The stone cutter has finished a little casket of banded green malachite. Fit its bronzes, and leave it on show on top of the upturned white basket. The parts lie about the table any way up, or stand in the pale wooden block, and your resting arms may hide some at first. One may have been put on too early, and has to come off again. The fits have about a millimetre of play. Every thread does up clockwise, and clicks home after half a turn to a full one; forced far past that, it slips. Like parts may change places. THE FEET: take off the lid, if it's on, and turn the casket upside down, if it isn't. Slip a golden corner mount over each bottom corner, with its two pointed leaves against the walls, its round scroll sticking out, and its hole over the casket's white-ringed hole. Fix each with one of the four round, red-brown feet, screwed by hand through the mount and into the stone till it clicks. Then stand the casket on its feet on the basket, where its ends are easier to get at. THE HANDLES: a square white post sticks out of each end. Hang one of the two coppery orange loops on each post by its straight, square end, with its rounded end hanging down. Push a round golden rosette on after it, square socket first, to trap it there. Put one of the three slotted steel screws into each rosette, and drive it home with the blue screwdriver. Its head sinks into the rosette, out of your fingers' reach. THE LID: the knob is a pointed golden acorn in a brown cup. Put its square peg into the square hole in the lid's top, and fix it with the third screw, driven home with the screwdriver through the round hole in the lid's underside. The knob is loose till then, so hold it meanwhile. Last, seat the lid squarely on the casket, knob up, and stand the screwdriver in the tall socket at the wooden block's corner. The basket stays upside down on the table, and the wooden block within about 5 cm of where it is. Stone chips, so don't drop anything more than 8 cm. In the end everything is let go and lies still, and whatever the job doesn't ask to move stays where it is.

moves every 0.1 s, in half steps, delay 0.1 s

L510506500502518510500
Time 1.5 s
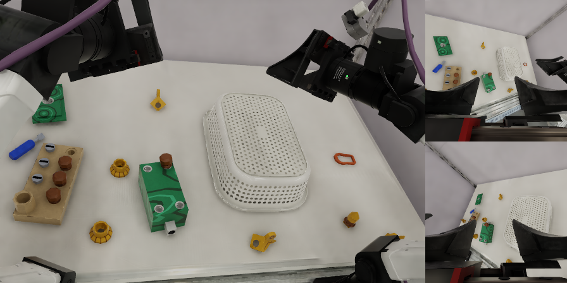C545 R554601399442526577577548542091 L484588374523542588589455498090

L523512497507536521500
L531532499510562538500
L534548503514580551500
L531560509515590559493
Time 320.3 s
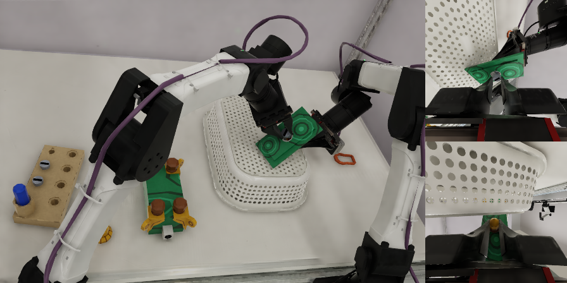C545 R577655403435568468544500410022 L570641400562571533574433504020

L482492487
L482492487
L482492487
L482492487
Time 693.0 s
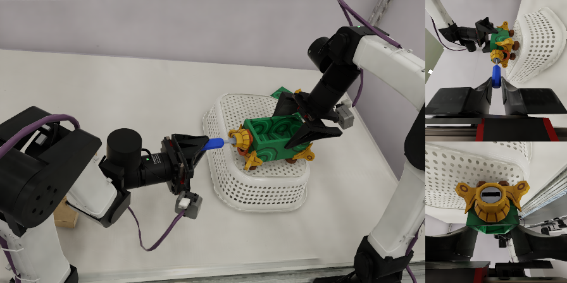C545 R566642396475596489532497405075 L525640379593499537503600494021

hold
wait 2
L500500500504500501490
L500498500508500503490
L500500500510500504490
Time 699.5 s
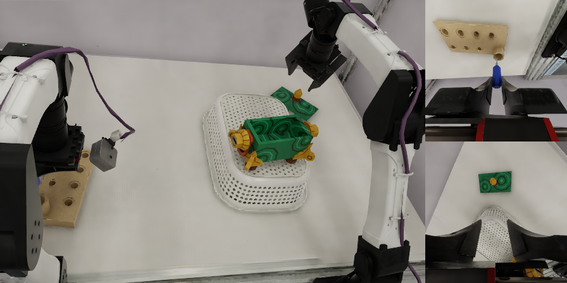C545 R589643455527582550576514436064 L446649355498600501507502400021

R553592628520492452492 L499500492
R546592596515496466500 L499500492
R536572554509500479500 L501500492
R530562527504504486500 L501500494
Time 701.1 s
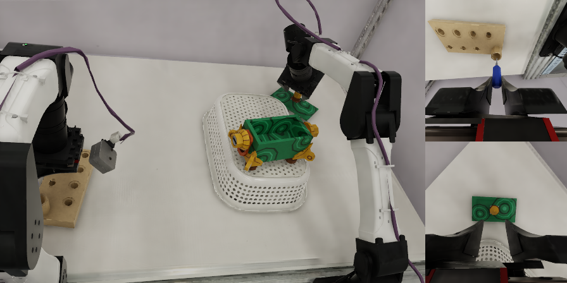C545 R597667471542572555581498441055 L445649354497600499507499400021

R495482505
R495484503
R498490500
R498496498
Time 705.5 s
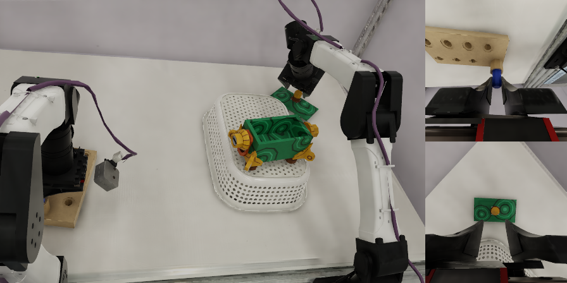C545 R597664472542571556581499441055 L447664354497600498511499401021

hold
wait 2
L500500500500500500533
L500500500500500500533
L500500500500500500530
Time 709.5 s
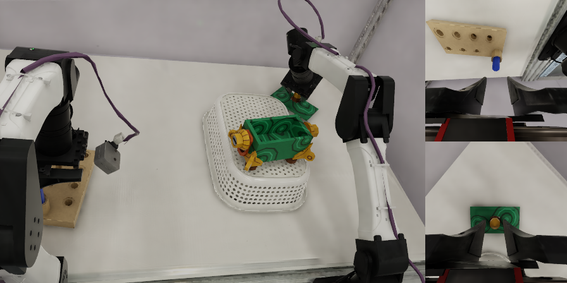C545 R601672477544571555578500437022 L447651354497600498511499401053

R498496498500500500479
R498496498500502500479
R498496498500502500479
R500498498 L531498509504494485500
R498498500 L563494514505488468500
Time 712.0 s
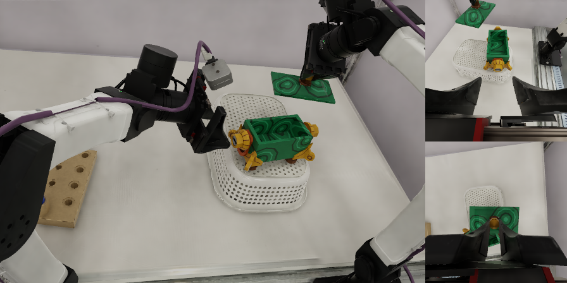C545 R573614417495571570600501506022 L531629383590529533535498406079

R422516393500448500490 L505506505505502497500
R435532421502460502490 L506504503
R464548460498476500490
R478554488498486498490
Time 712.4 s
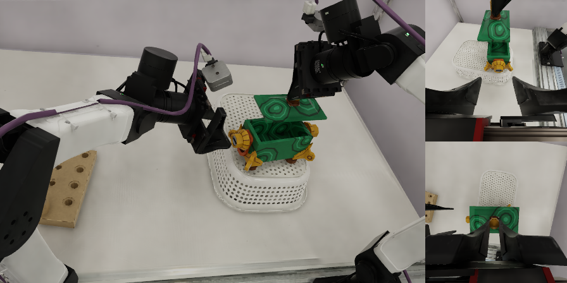C545 R564616397478573565595501531022 L532630384591527533535499406079

R479532507502492502490
R478516513505492505490
R476504512507492505490
R476500512507492507490
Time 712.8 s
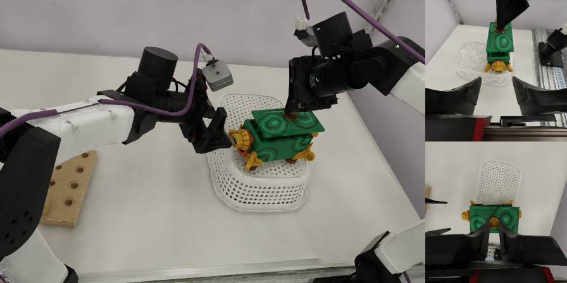C545 R564620397479574563595500532022 L532629384591526533534500406079

R478502511507494505490
R478502511507494505490
R480502509505494505490
R485498508505494505490
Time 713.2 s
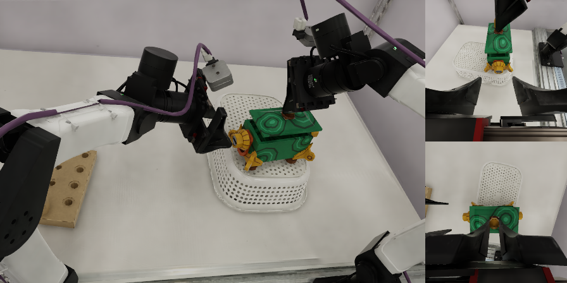C545 R563621397478573564595500533022 L532629384591526533534500406079

R489496506503496505490
R495498503
R498498502
hold
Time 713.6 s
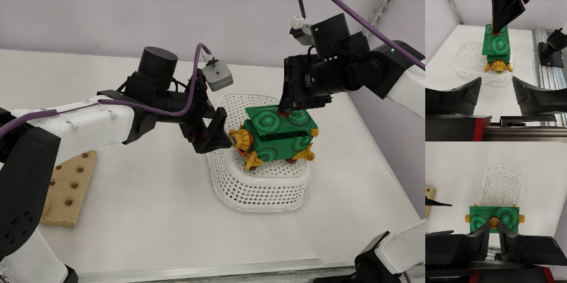C545 R561620398475572565594501535022 L532629384591526533534500406079

hold
hold
hold
hold
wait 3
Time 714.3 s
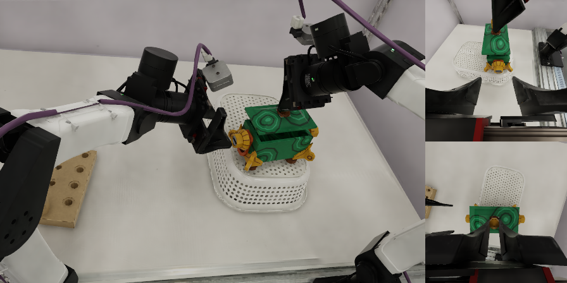C545 R561620398474571565594502535022 L532630384591526533534499406079

hold
R502502500
R500504500502500500490
R502512498
R503520494502498500490
R505522495
R503516494502498500490
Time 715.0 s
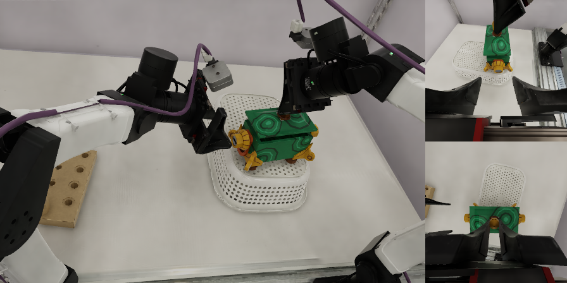C545 R561623397475572564594501535022 L532630384591527533534499406079

R500506500
R497502504
R495500503
R495500503
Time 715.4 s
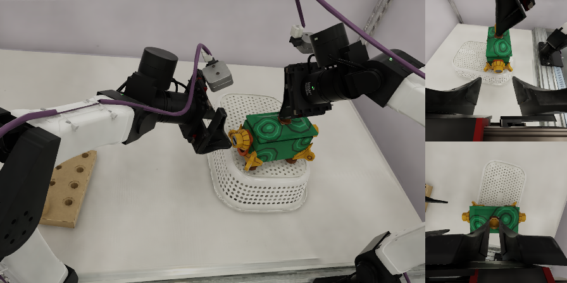C545 R562624397475572564594501535022 L532630384591527533534499406079

R497500504
R497500504
hold
hold
hold
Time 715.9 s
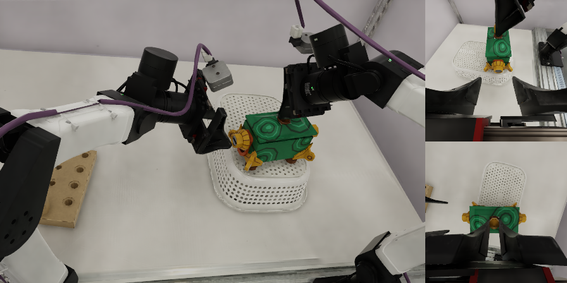C545 R562624397474572565593501536022 L532630384591527533534499406079

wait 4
R500502500
R498504500
R498508500
R500512500
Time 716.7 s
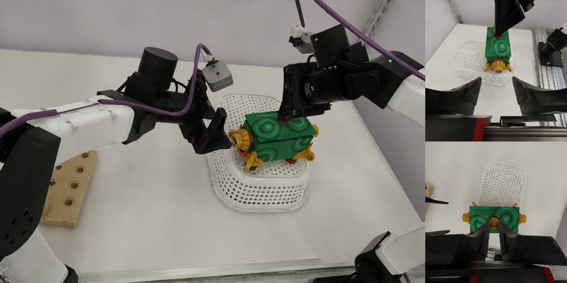C545 R562624397474571565593501536022 L532630384591527533534499406079

R500514500
R500512500
R500508500
R500506498
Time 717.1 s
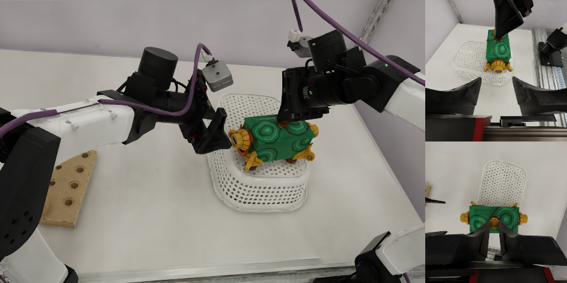C545 R562626397474572565593501536022 L532630384591527533534499406079

R500506498
R500506498
R500506498
R500506498
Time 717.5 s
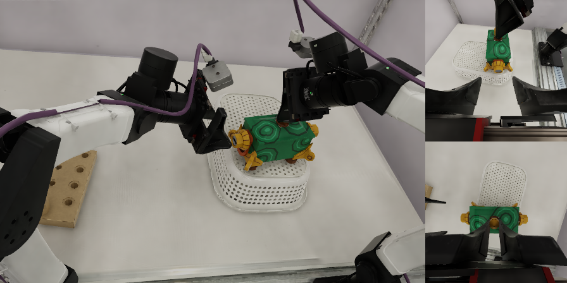C545 R562626397474571566593501536022 L532630384591527533534499406079

R500506498
R500506498
R500506498
R500506498
R500504498
R500504498
R500506498
R500504498
R500504498
R500502500
R500500500
R500500500500500500534
R500500500500500500534
R500500500500500500532
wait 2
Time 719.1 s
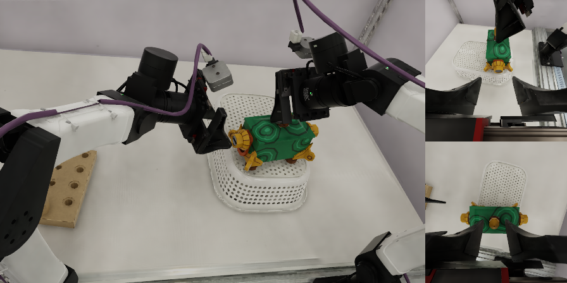C545 R562626397474571566593501536055 L532630384591527533534499406079

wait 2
R508496489498502498500
R516494478495502495500
R522478463495502495500
R530460450495504495500
R527448454498504498500
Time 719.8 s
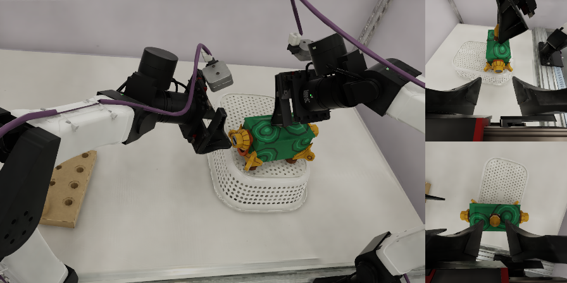C545 R563627393474573563593500537055 L532630384591527533534499406079

R524442465502504502500
R523452471
R525462471
R519460471500504500500
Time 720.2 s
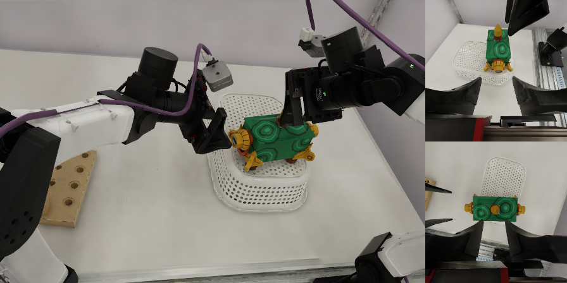C545 R564621389473572564593501537055 L532630384591527533534499406079

R514452474504504503500
R513458482
R512468488
R513480494
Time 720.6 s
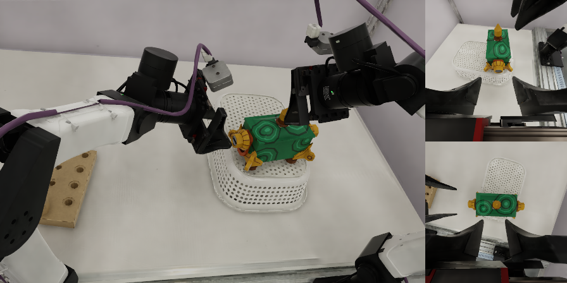C545 R565616386472571565593502538055 L532630384591527533534499406079

R511484496
R510484498
R509484497
R508486499
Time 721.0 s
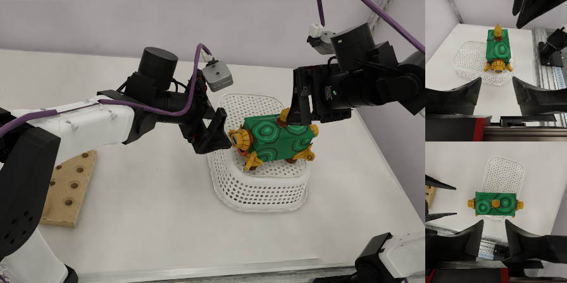C545 R565615386473571565593502537055 L532630384591527533534499406079

R506490499
R504496499
hold
hold
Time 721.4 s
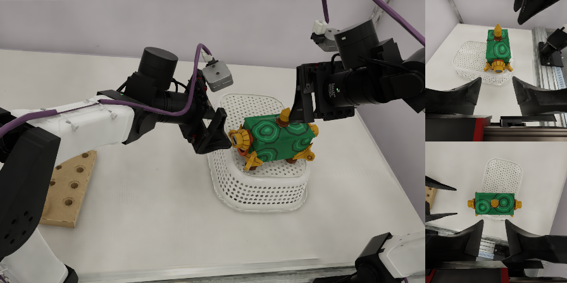C545 R566614386474571565593501536055 L532630384591527533534499406079

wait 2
L483502495
L465502492496500501500
L418496493494494501500
L379492497491488503500
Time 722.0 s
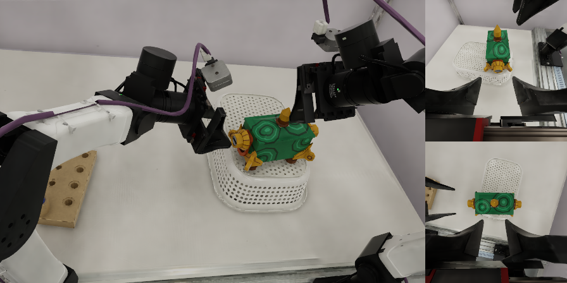C545 R566614385474571566593501536055 L529628384591526533535500406079

L346488504490480502500
L338486503490480500500
L354488503490482500500
L368484506492482499500
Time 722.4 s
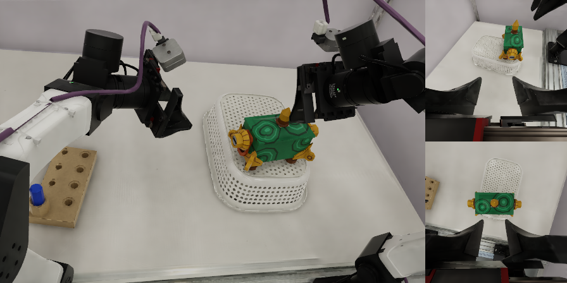C545 R566614385474571566593501536055 L503623388583526549550500414079

L405480510496488499500
L434476510500490498500
L467482503
L486490498
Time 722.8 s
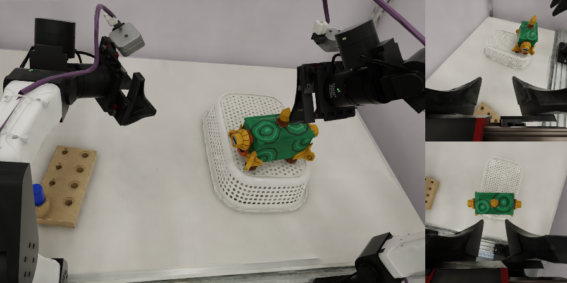C545 R566614385474571566593501536055 L490621390579526556558501418079

L494492497
L496492497
L494492497
L494492497
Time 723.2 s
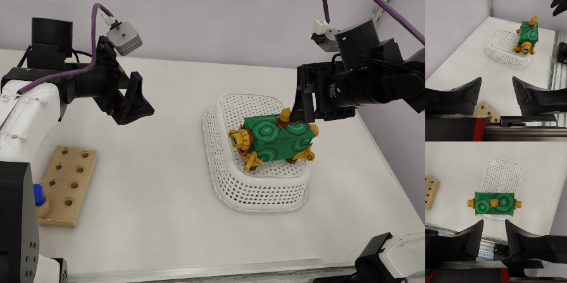C545 R566614385474571566593501536055 L490621390579526556558500418079

L496492499
hold
hold
L500506500
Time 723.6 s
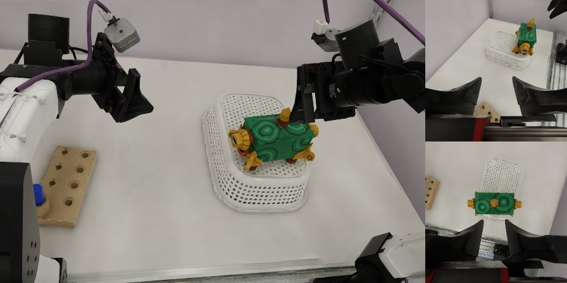C545 R566614385474571566593501536055 L489619390580525555557500418079

L498506502
L498506502
L500506502
L500506502
L500506502
L500506502
L500504502
hold
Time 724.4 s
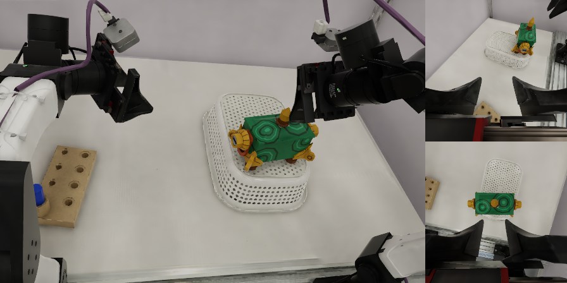C545 R566614386474571566593501536055 L489620390580526555557499418079

hold
hold
hold
hold
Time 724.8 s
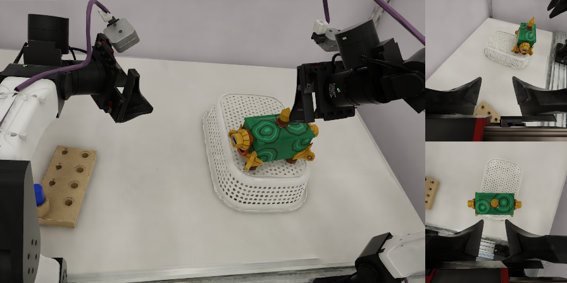C545 R566614386474571566593501536055 L489620390580526555557499418079

hold
hold
hold
hold
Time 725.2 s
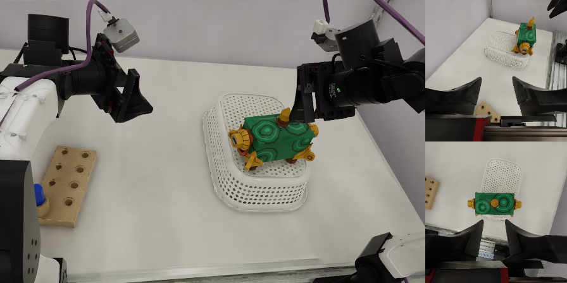C545 R566614386474571566593501536055 L489620390580526555557499418079

hold
hold
hold
hold
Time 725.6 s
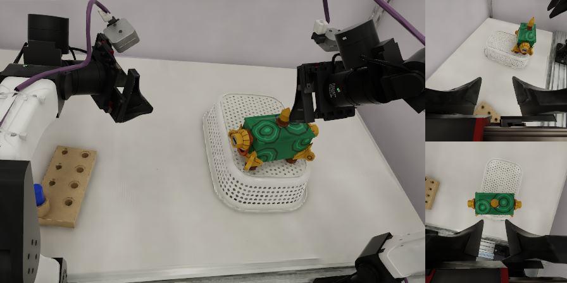C545 R566614386474571566593501536055 L489620390580526555557499418079

done
